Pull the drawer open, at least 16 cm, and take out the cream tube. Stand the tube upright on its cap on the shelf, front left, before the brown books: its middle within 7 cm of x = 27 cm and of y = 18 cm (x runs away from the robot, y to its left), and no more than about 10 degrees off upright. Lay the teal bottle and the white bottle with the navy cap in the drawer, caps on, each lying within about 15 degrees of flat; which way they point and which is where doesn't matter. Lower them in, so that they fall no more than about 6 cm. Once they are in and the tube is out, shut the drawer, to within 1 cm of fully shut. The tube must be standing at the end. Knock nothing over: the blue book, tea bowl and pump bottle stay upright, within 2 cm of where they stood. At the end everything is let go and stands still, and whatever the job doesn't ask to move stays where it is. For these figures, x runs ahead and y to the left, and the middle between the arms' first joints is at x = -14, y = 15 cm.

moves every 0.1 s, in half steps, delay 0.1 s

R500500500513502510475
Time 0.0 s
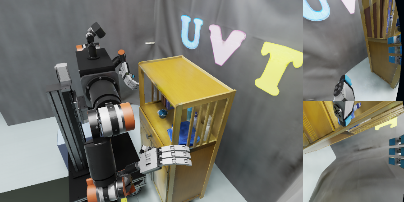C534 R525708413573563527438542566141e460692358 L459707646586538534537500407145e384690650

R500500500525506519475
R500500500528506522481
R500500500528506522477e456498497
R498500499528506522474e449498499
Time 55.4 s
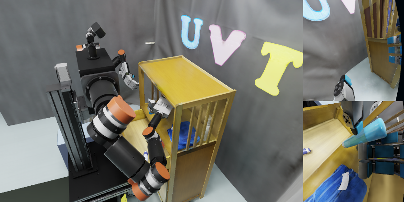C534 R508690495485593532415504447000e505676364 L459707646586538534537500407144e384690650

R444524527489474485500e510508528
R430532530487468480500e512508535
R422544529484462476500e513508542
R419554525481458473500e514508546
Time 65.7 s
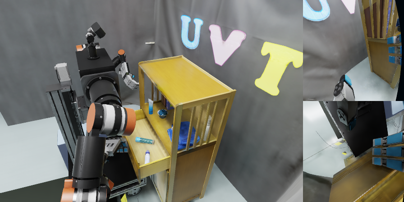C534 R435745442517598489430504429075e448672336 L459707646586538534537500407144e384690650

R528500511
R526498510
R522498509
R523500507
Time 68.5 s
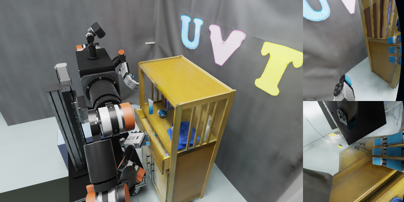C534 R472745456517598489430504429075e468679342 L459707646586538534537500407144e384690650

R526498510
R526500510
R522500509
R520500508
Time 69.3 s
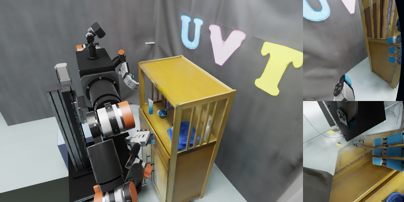C534 R480745460517598489430504429075e473680344 L459707646586538534537500407144e384690650

R481500493
R480500492
R481500493
R487500495
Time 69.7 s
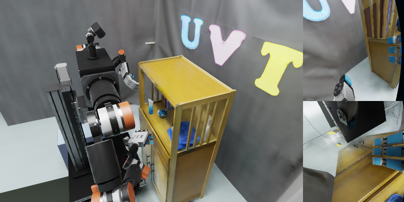C534 R476745458517598489430504429075e471680343 L459707646586538534537500407144e384690650

R487490495
R484482491
R482482491
R481482493
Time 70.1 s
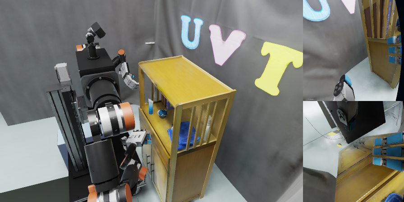C534 R474743457517598489430504429075e468679342 L459707646586538534537500407144e384690650

R480480492
R483482493
R493492497
hold
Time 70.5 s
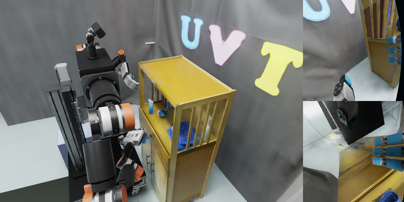C534 R470739456517598489430504429075e465677339 L459707646586538534537500407144e384690650

hold
hold
hold
hold
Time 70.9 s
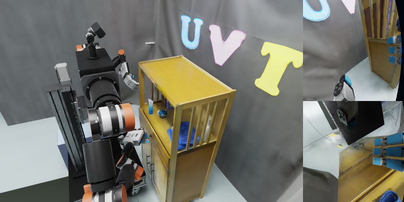C534 R470739456517598489430504429075e465677339 L459707646586538534537500407144e384690650

hold
hold
hold
hold
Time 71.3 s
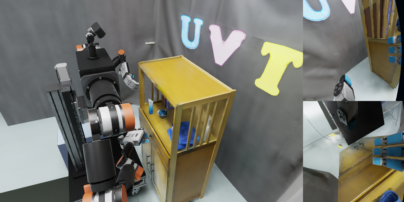C534 R470739456517598489430504429075e465677339 L459707646586538534537500407144e384690650

hold
hold
hold
hold
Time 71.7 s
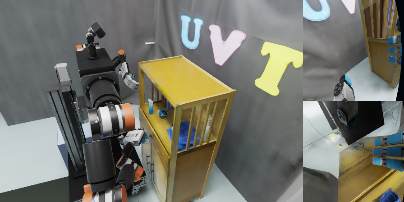C534 R470739456517598489430504429075e465677339 L459707646586538534537500407144e384690650

done
